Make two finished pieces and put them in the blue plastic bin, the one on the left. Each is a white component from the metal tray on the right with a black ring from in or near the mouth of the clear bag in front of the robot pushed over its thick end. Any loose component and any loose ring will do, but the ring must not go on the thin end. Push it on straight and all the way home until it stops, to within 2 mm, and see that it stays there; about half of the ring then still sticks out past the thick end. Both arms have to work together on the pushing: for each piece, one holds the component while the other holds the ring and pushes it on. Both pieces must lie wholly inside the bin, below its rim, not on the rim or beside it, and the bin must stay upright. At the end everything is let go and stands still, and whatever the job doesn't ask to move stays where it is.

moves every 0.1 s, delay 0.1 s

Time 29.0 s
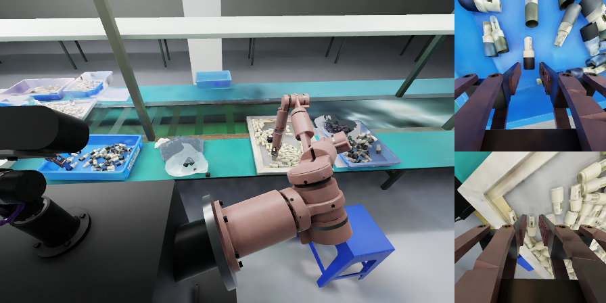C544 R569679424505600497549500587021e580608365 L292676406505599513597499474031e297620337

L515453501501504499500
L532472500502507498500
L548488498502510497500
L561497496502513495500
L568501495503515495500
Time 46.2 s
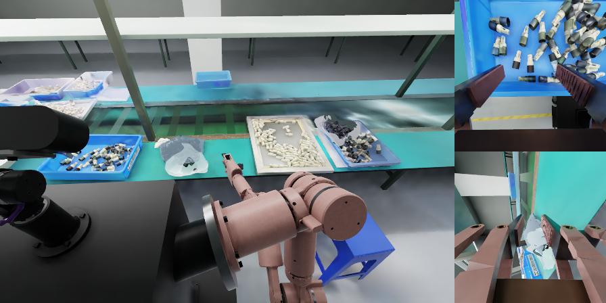C544 R500657404472534590508594467029e540649269 L303660405501595533600499500079e294623331

hold
hold
hold
hold
hold
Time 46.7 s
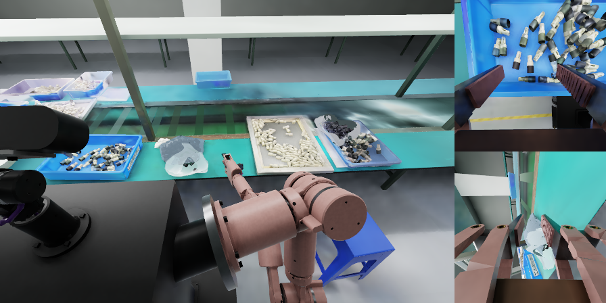C544 R500657404472534590508594467029e540649269 L303659405501594533600499500079e294622331

hold
hold
hold
hold
hold
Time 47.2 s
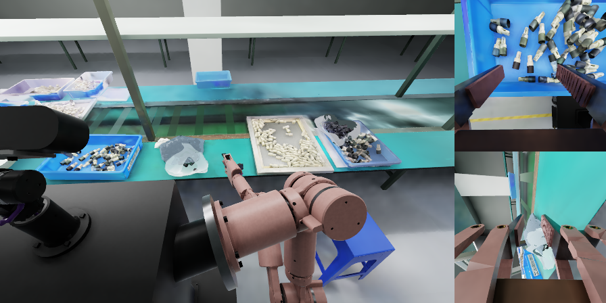C544 R500657404472534590508594467029e540649269 L303659406501594533600499500079e294622331

hold
hold
hold
hold
hold
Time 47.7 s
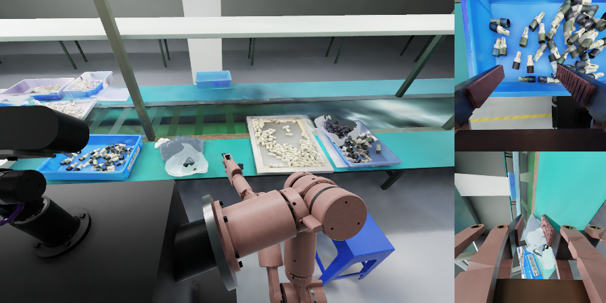C544 R500657404472534590508594467029e540649269 L303659406501594533600499500079e294622331

done
